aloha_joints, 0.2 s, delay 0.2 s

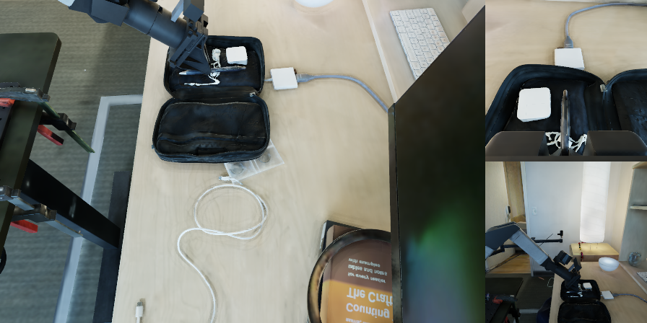R joints 22 133 82 10 19 15, 526 170 35, 78 -3 -63, -3 -100 1, 7. Camera 567 -324 542, 4 46 -89, 100 -7 1
[0.391, 2.329, 1.432, 0.171, 0.328, 0.263, 0.10]

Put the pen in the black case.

[0.393, 2.336, 1.420, 0.180, 0.345, 0.283, 0.35]
